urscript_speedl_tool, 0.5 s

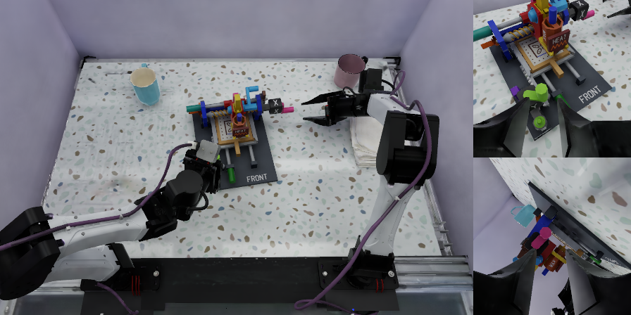R 213 862 634, -70 60 39, 14 65 -75, 41. L -60 808 427, 35 26 90, 93 0 -37, 36. Camera 949, 0 88 48, 100 0 0

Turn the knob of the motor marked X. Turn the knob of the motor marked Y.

speedl(in_tool([-0.002, -0.001, 0.012, 0.00, 0.00, 0.00]), a=5) # right
rq_move(136) # right
speedl(in_tool([-0.001, -0.001, -0.001, 0.00, 0.00, 0.00]), a=5) # left
rq_move(147) # left
